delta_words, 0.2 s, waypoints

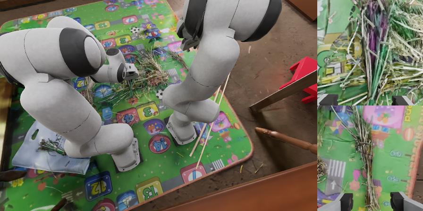R 235 671 705, -1 100 0, 86 1 51, 46. L -238 769 496, 1 100 0, 97 -1 23, 59. Camera 860, 0 93 37, 100 0 0

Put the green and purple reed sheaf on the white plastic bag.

R tipaway 0 open 1 L right 4 down 20 away 10 ccw 1 tipleft 1 open 1
